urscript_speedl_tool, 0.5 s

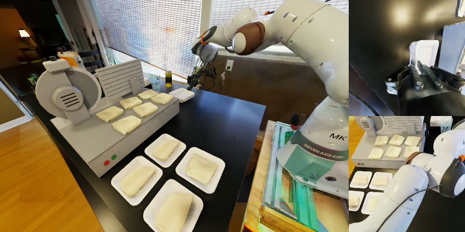R 100 421 916, -44 82 -37, -63 -57 -53, 17. Camera 473, -2 59 80, 100 4 0

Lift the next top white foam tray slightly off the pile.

speedl(in_tool([0.000, -0.004, 0.000, 0.00, 0.01, -0.01]), a=5)
rq_move(206)
